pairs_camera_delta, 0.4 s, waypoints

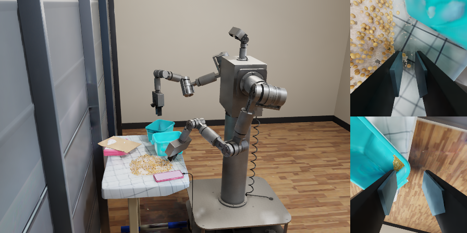R -116 -23 2209, 3 97 25, -32 -23 92, 37. L -21 244 1844, -37 72 59, 66 -24 71, 17. Camera 885, 0 -94 -34

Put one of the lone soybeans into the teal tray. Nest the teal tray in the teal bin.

R: position x=+1 y=+2 z=-4 rotation rx=-0.1 ry=-0.3 rz=+0.0 grip=+1 | L: position x=-2 y=+4 z=+2 rotation rx=+0.0 ry=+0.2 rz=-0.4 grip=-1
